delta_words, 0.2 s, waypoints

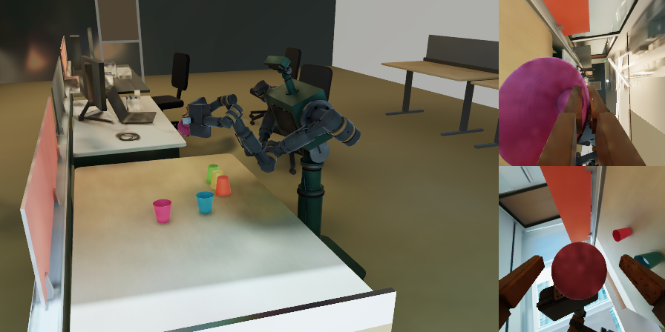R -288 544 2080, -52 18 -84, 33 94 0, 71. L -286 507 1998, -70 12 71, -2 -99 16, 4. Base. Head 12 49. Camera 882, 0 34 94, 100 0 0

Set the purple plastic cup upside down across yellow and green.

R right 1 near 10 tipaway 0 open 1 L left 1 down 3 away 6 tipaway 0 close 4 B500500500 E500499
